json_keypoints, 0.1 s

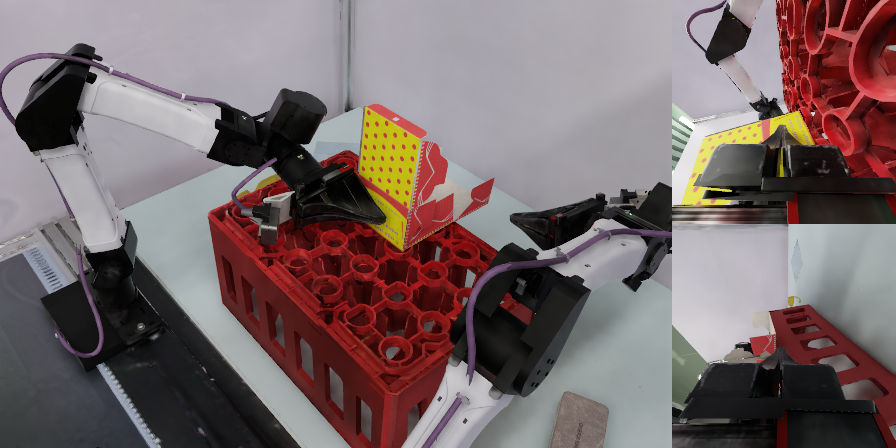R 507 -124 214, 18 95 -25, -2 -25 -97, 0. L 292 -15 259, -1 -97 -25, 6 25 -97, 0. Camera -179 -491 817, 49 58 -65, 77 -64 1
{"right": {"points": [484.6, -237.7, 244.0, 506.9, -121.2, 223.3, 506.5, -126.3, 204.0]}, "left": {"points": [293.4, 101.1, 288.1, 293.1, -12.7, 248.9, 291.9, -17.6, 268.2]}}

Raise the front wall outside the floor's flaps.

{"right": {"points": [483.1, -214.4, 215.3, 506.0, -98.2, 194.0, 505.8, -103.4, 174.7]}, "left": {"points": [293.4, 101.1, 288.3, 293.1, -12.7, 248.9, 291.9, -17.6, 268.3]}}
